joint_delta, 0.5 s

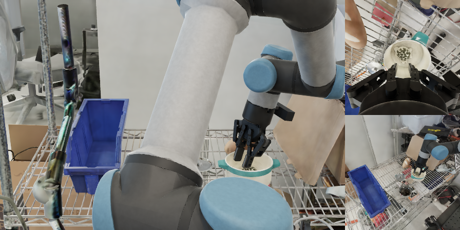R joints -201 -43 83 -121 -77 38, 699 -62 61, -5 26 -97, -87 -49 -8, 34. Camera -595 68 665, 94 4 -35, 4 -100 0

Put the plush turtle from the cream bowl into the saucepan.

R500530504469499500501
